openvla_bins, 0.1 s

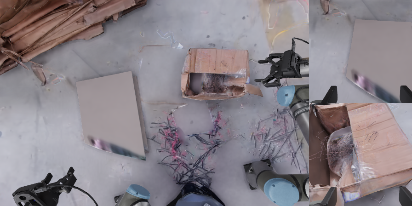R 478 -147 900, -62 -6 78, 25 -96 13, 88. L -352 259 732, -2 -44 90, 95 -28 -12, 88. Camera 1110, -10 1 -100

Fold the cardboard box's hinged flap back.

133 125 136 134 121 122 255 128 128 128 128 128 128 255
